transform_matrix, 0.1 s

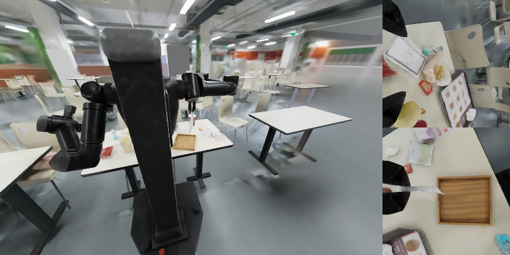R 349 -325 275, 4 1 -100, 38 92 3, 9. L 268 443 242, 75 -30 -58, -39 -92 -2, 92. Camera -675 -53 708, 84 -22 -49, -25 -97 0
right matrix: -0.922 0.384 0.042 0.349 0.385 0.923 0.015 -0.325 -0.033 0.030 -0.999 0.275; gripper: 0.009
left matrix: 0.532 -0.385 0.754 0.268 -0.241 -0.923 -0.301 0.443 0.811 -0.022 -0.584 0.242; gripper: 0.092

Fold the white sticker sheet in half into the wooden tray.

right matrix: -0.929 0.369 0.025 0.288 0.369 0.929 0.004 -0.323 -0.022 0.013 -1.000 0.271; gripper: 0.000
